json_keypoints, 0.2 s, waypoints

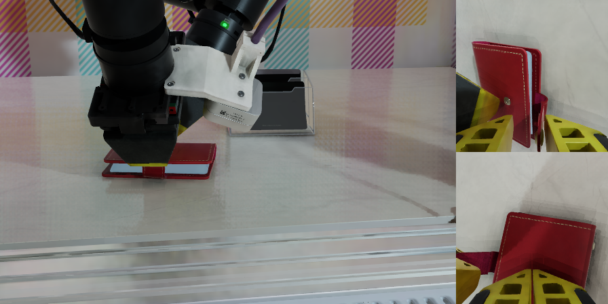R 219 46 30, -31 53 -79, 94 4 -34, 0. L 164 53 40, 52 -14 -84, -82 18 -54, 23. Camera -373 65 197, 94 -14 -30, -14 -99 0
{"right": {"points": [256.1, -17.1, 125.4, 209.2, 45.5, 33.9, 228.0, 46.3, 27.0]}, "left": {"points": [101.1, 70.3, 140.9, 146.2, 57.0, 28.4, 181.3, 49.5, 51.5]}}

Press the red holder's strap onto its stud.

{"right": {"points": [252.4, -22.9, 133.0, 210.9, 38.1, 37.9, 230.0, 39.1, 32.3]}, "left": {"points": [101.1, 70.2, 141.1, 146.5, 56.7, 28.8, 181.1, 49.4, 51.6]}}
